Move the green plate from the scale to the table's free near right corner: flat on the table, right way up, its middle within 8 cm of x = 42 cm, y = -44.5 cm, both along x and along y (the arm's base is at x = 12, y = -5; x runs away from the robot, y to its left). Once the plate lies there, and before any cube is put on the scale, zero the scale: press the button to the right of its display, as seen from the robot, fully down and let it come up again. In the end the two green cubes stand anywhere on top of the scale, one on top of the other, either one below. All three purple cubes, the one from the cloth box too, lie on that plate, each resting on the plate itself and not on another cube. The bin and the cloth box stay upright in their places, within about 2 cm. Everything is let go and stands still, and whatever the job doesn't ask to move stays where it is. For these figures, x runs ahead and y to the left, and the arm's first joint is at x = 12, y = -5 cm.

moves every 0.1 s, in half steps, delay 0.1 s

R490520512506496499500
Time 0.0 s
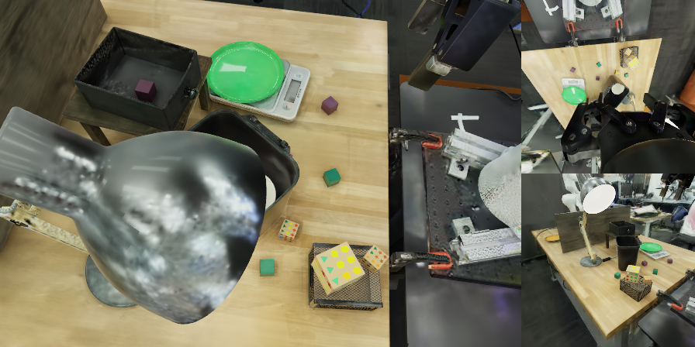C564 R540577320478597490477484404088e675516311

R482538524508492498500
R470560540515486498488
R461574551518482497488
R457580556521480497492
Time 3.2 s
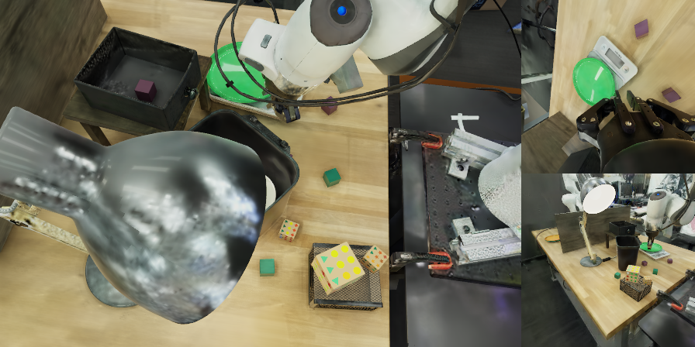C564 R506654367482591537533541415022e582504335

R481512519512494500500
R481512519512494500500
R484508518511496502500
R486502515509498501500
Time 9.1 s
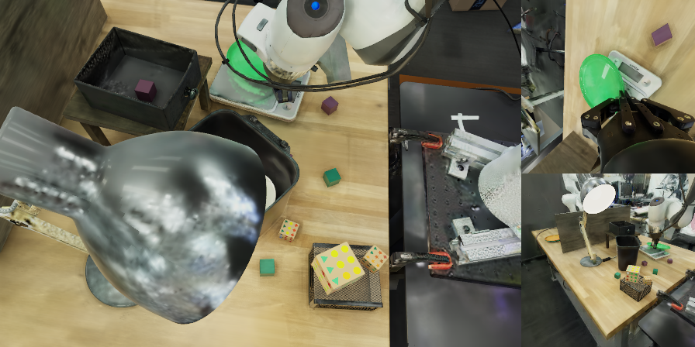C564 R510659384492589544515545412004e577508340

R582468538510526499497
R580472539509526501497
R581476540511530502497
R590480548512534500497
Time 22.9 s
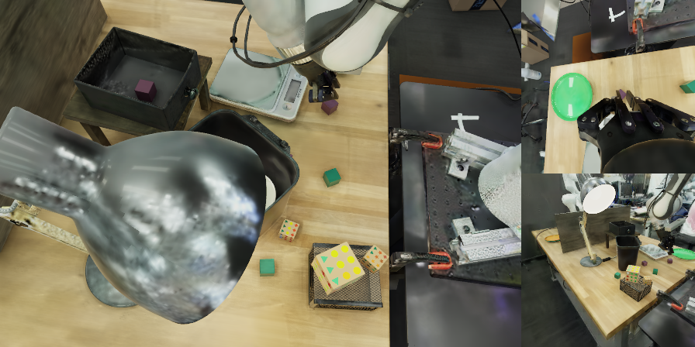C564 R541656372548587513483524404019e582506342

R549458422512468477507
R546458427513470480505
R541454424513468480507
R536450421515466481506
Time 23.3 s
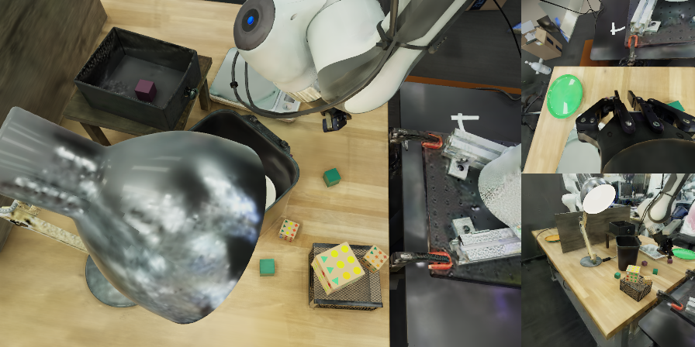C564 R545655360554581524501528404027e581505336

R531450429514468483500
R525448428514466485506
R518446426514464485507
R516446434513466487505
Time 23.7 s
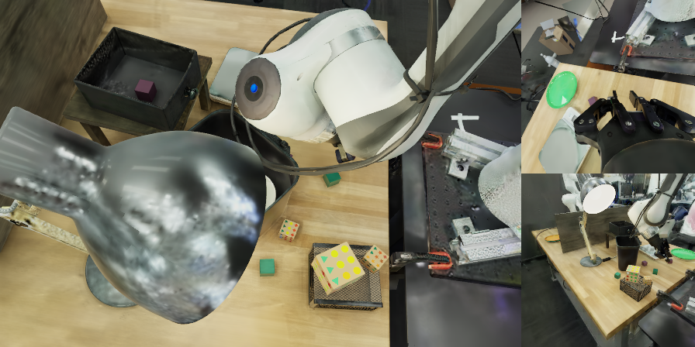C564 R547652345554575538522531407038e580503329

R509442434515464488506
R503440433514462490506
R501442439513464491505
R493440436511462490509
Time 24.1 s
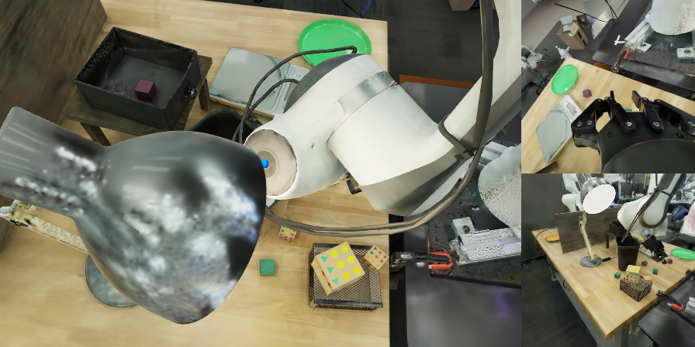C564 R546648333549571550540533414045e581503322

R486438436510462492509
R481438440510464492506
R472436440507462493500
R466436438505460492500
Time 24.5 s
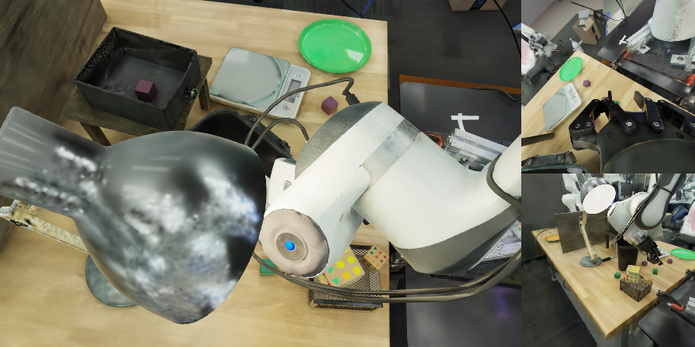C564 R544645323541569559553534423054e582502317

R464438441505460492500
R459438438504460490500
R455440436504460490500
R454442438501462491500
